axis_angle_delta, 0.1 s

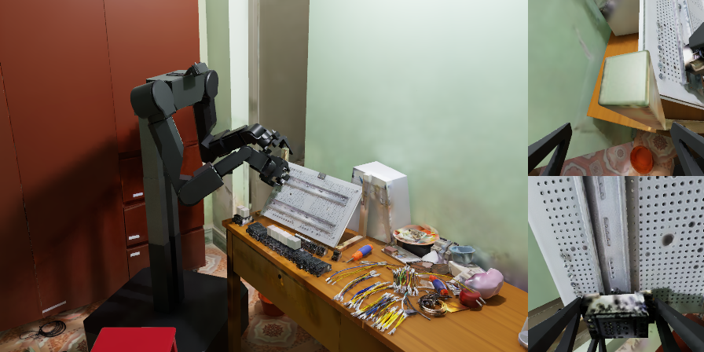R 408 91 173, 36 72 -59, -39 -46 -80, 70. L 373 216 205, 78 -3 -62, -35 -85 -39, 99. Camera 970 -1741 874, -31 89 -34, 94 33 0

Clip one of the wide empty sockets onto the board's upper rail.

right position: 0.2 0.5 -0.2; rotation: 0.93 0.33 0.17 0.7; gripper: 5.5
